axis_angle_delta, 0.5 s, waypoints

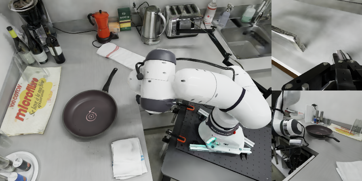R 333 -234 -86, -19 -68 -71, 78 34 -53, 0. Camera 220 507 976, 22 -55 -81, -93 -38 0

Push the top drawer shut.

position: 2.9 -5.1 -2.1; rotation: -0.92 -0.32 0.22 6.5; gripper: 0.0
